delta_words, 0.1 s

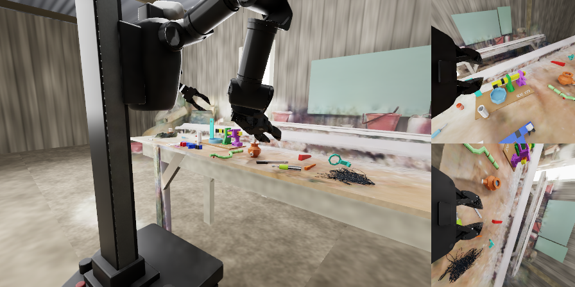R 241 147 893, 64 51 57, 75 -27 -60, 40. L -53 20 1385, 78 57 27, -58 82 -7, 38. Camera 258, 0 18 98, 100 0 0

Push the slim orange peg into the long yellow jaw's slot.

R right 9 down 4 near 11 cw 2 tipleft 2 open 1 L right 0 open 1
